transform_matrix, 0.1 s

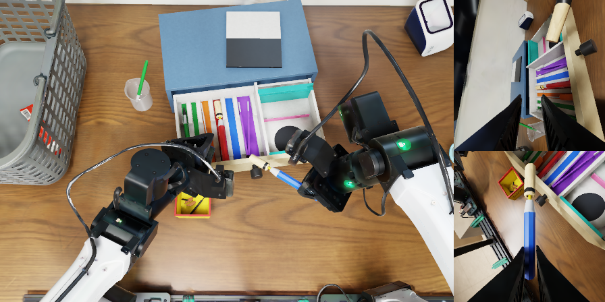R 213 -105 184, 0 46 -89, 81 -52 -26, 15. L 300 76 183, 74 -54 -40, -50 -4 -86, 30. Camera 33 39 898, 33 0 -94, 0 -100 0
right matrix: 0.580 0.815 0.001 0.213 0.724 -0.516 0.458 -0.105 0.373 -0.265 -0.889 0.184; gripper: 0.015
left matrix: -0.452 -0.504 0.736 0.300 -0.839 -0.040 -0.543 0.076 0.304 -0.863 -0.405 0.183; gripper: 0.030

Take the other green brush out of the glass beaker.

right matrix: 0.789 0.609 0.080 0.270 0.570 -0.774 0.277 -0.072 0.231 -0.173 -0.958 0.172; gripper: 0.000
left matrix: -0.172 -0.642 0.747 0.349 -0.788 -0.365 -0.496 0.119 0.591 -0.674 -0.443 0.198
